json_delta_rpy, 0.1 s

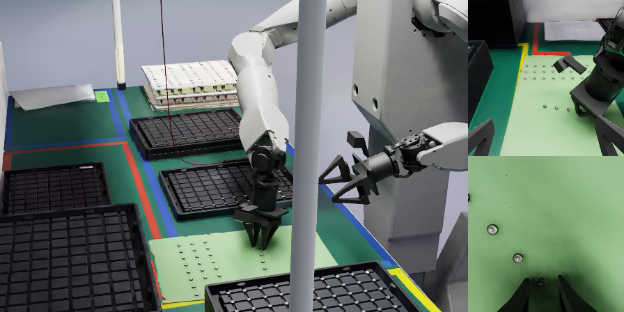R 466 175 17, 14 13 -98, 68 -73 0, 26. L 334 270 190, 95 -2 -32, -2 -100 0, 89. Camera 916 1650 891, -23 -89 -39, -97 25 0

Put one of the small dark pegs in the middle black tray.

{"right": {"position": {"x": -0.1, "y": -2.3, "z": 0.4}, "rotation": {"roll": -0.3, "pitch": 0.3, "yaw": 0.2}, "grip": 0.30}}
